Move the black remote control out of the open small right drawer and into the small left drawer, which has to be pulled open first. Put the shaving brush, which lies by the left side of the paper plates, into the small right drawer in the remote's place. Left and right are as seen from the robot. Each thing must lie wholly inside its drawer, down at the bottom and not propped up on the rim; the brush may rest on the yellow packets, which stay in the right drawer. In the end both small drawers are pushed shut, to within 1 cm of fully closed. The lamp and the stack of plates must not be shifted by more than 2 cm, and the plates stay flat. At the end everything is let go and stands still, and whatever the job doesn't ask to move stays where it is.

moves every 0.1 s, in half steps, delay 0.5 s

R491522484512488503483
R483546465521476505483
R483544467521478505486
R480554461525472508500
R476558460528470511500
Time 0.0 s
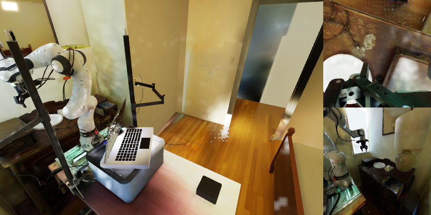C528 R250635510507600504475505403085e362545484

R480544473524478510500
R479552465526476510500
R474556461530470511500
R478544470523476509500
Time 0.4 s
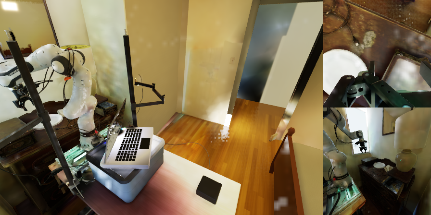C528 R248640505505599513485513402069e361545483

R478552462524474510500
R472556459526472510500
R476544468523478509500
R476552460524474510500
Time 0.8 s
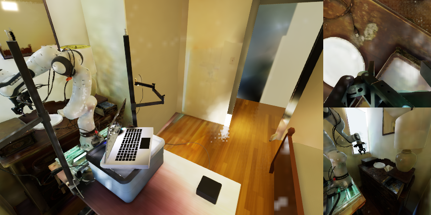C528 R245648500498597526499526403069e360545482

R472556459526470512500
R469566456531466515500
R470574452533466516500
R472578453533466518480
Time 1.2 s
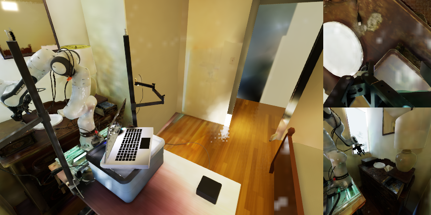C528 R243656494491592538511539408069e357545481

R472580453531466517480
R471580456529466519483
R472578459531468519493
R475576464530470521500
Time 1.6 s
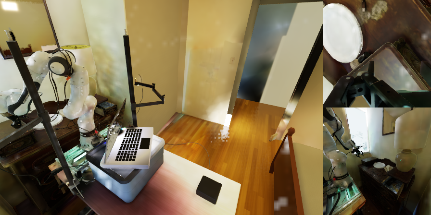C528 R240664488479583551523555419069e350546481

R476576462532470524500
R474574459531470526500
R475576455531470526500
R477572458530472523500
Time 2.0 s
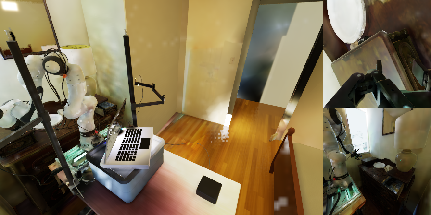C528 R237675482461570559531571437048e338547484

R477568464526476520500
R476558470521480517500
R478540479513488513500
R479530483511490513500
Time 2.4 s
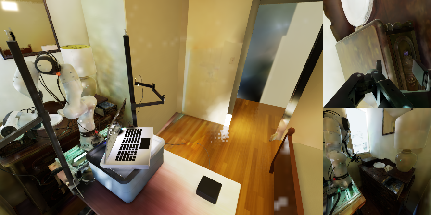C528 R235685478443553562531584456048e320553488

R479520485511490513500
R480518487511490513500
R483518486510492510500
R484518488510492510500
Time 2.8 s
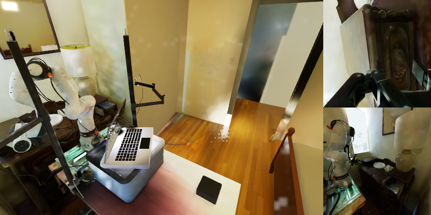C528 R234694474432541560529591471048e305562487

R484516488510492510500
R484516488510492510500
R486512491506494510500
R487506493504496509500
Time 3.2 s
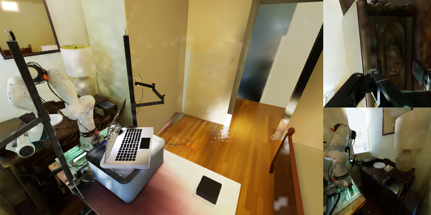C528 R233697472427535559527594477048e299567485

R487500495503498507500
R487496495501498506500
R487496495501498506500
R488496497501498506500
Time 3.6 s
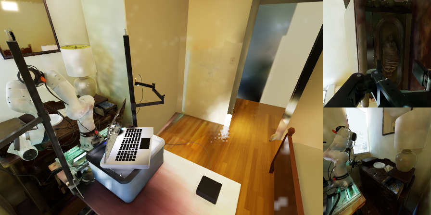C528 R233700471424531558525595483048e296571484

R490496498
R494498499
R498500498
hold
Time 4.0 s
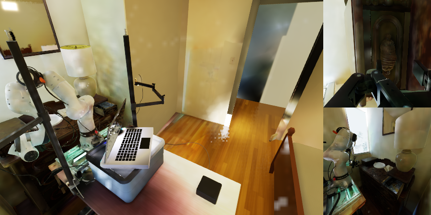C528 R232700471424530557524596483048e294572483

hold
hold
hold
hold
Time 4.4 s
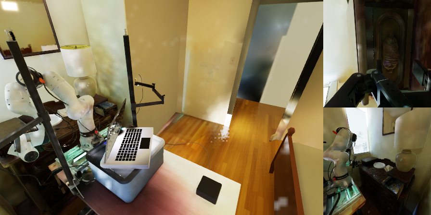C528 R231700470423528557522596484048e294573482

R483506513
R468510522
R459514526
R471516520
R474518515
R479518512497502493500
R479518512497500493500
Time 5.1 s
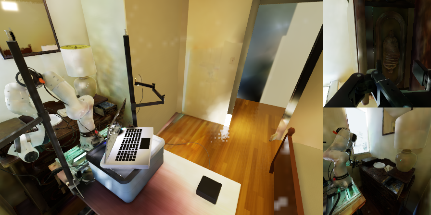C528 R230700471422526557521596484048e294573482

R479518512497500493500
R483518511497500493500
R483516511498500491500
R483516511498500491500
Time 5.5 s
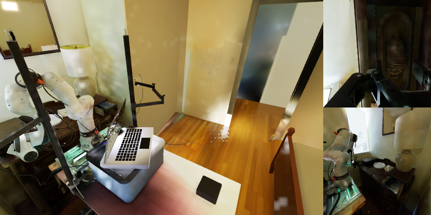C528 R225701474422525557519597485048e292575483

R483516511498500491500
R486514509498500491500
R490514506498500491500
R495512503498498491500
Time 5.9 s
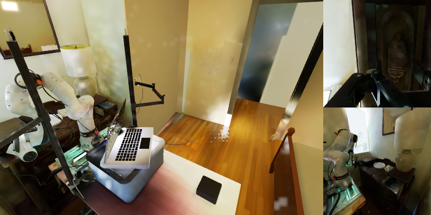C528 R223702476422524558519597485048e291576484

R498512502498498491500
R498510500498498491500
R498510502498498491500
R498506502499500494500
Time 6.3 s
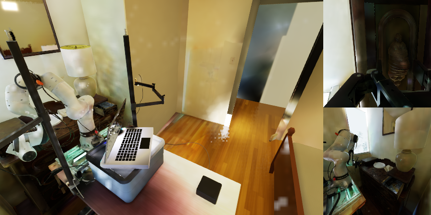C528 R221702477422524558518597484048e291576484

hold
hold
R501498496
R503496497
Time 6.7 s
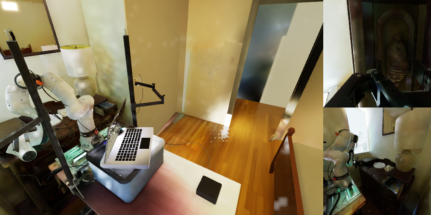C528 R221703477422526557520597484048e291577485

R503496497
R502496498
R502496500
R502496502
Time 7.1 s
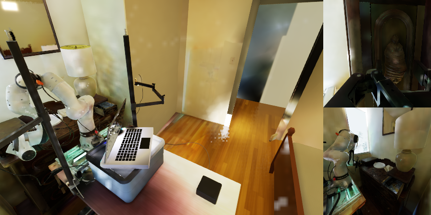C528 R220704478423527557522596484048e290577486

R502496502
R502496502
R502496502
R502496502
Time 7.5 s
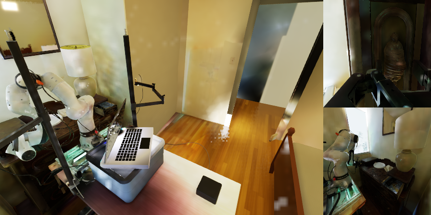C528 R220704477423528557522596484048e291577486

R502498502
R504498501
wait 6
R502498500500500500460
R500498500500500500460
R500498500500500500460
R500498500500500500465
R500500500500500500471
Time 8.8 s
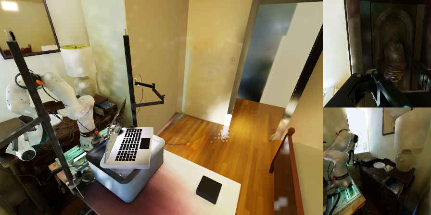C528 R220704477423528558522596483048e291576486

R500500500500500500471
R500500500500500500471
hold
hold
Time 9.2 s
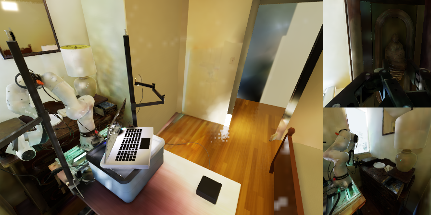C528 R221704477423528558522596484030e291576486

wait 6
R508500494
R517500489
R536500475
R555500463
R577500452
R587500444
R582500447
R582500447
R579500448
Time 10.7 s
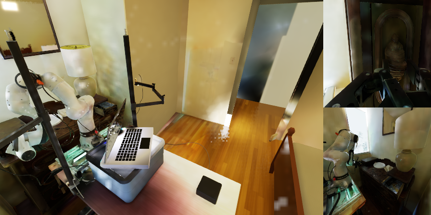C528 R222704476423528558523596483030e291576485

R579500448
R582500447
R582500445
R577500448
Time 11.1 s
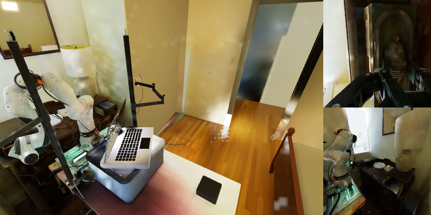C528 R233704469424528558523596483030e292576480

R570500454
R558500460
R548500468
R539500474
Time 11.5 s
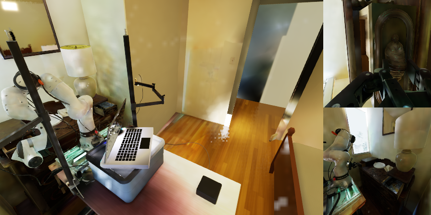C528 R246704461424529558524596483030e293576473

R532500478
R527500481
R524500483
R522500484
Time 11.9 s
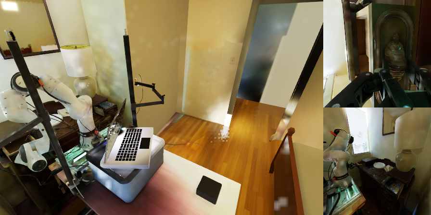C528 R256704455424529557524596483030e294577468

R522500484
R522500484
R520500486
R515500489
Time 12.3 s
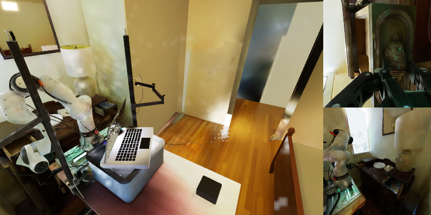C528 R259704452423529557524596483030e295578466

R510500492
R508500494
R508500494
R505500495
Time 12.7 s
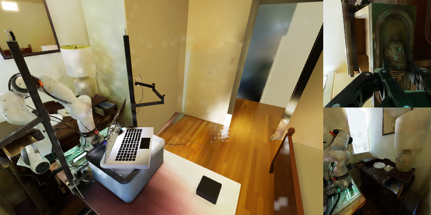C528 R262704451423529557524596483030e295578465

R503500497
hold
hold
hold
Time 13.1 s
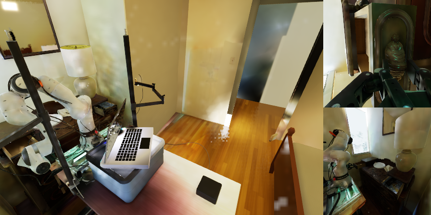C528 R263704450423529557524596484030e295579464

hold
hold
R498500500498500500527
R498500500498500500527
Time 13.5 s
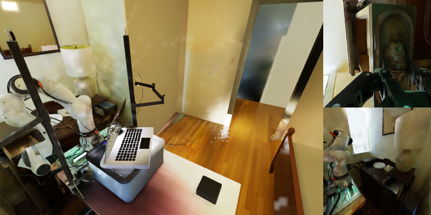C528 R263704450423527558522596484030e294580463

R498500500498500500527
R498500500498498498519
R498500500500498498509
hold
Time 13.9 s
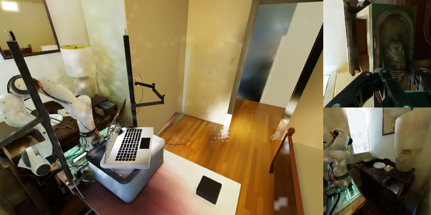C528 R263704450423527558522596484030e294580463

hold
hold
hold
hold
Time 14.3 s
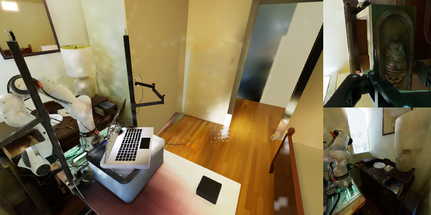C528 R263703450423527558521596483056e294580463

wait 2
R520488484499500496500
R541472466
R527440469493514486500
R503412478489524477500
R472400504483534474500
R447396527480542473500
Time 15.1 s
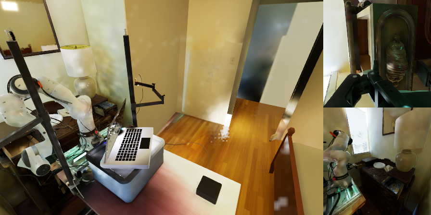C528 R263703449423527558522596484056e295579463

R443412553476544480500
R448428566474546486500
R468454552481534492500
R473466555482534496500
